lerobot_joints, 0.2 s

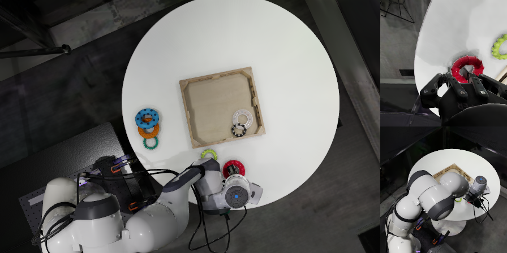R joints -27 25 12 -120 -5 153 -12, 601 -157 20, 15 2 -99, -1 100 2, 42. Camera 475 32 1387, 3 6 -100, 91 -40 0
{"j1.pos": -27.1, "j2.pos": 24.8, "j3.pos": 11.5, "j4.pos": -120.5, "j5.pos": -5.3, "j6.pos": 153.2, "j7.pos": -11.9, "grip.pos": 47}

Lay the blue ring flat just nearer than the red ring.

{"j1.pos": -27.3, "j2.pos": 22.3, "j3.pos": 11.9, "j4.pos": -121.1, "j5.pos": -4.5, "j6.pos": 151.1, "j7.pos": -12.2, "grip.pos": 47}
